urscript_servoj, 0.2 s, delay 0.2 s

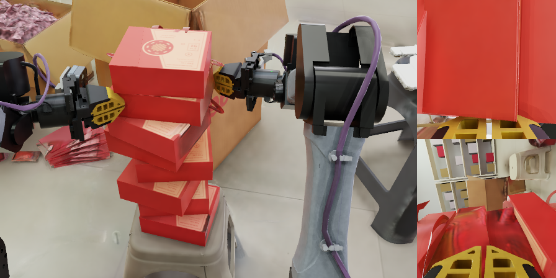R joints 3 125 75 26 -76 71, 470 -45 153, 17 98 -10, -10 -8 -99, 0. L joints 6 84 27 39 69 -74, 319 112 185, 45 -89 -10, 4 -9 99, 0. Camera -218 -122 618, 73 9 -68, 13 -99 1
servoj([0.0564, 2.1817, 1.3107, 0.4537, -1.3202, 1.2475]) # right
rq_move(255) # right
servoj([0.1115, 1.4616, 0.4755, 0.6871, 1.2025, -1.2882]) # left
rq_move(255) # left

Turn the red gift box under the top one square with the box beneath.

servoj([0.0488, 2.0433, 1.1470, 0.5436, -1.3284, 1.2490]) # right
servoj([0.1532, 1.4576, 0.4631, 0.6871, 1.1981, -1.2979]) # left
